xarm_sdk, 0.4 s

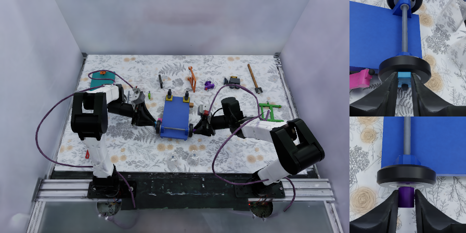R 244 -52 68, 8 91 -40, 100 -9 -1, 17. L 271 137 97, -15 -97 -19, -96 9 28, 13. Camera -194 36 937, 50 1 -86, 0 -100 -1
right.set_servo_cartesian([243.9, -51.6, 68.3, -178.4, -66.6, 83.3])
right.set_gripper_position(154)
left.set_servo_cartesian([271.2, 137.1, 97.1, 124.5, -70.5, -41.7])
left.set_gripper_position(121)

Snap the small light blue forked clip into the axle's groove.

right.set_servo_cartesian([243.1, -52.6, 66.9, -177.7, -66.1, 82.1])
right.set_gripper_position(0)
left.set_servo_cartesian([270.7, 127.2, 98.6, 125.6, -70.6, -42.4])
left.set_gripper_position(0)
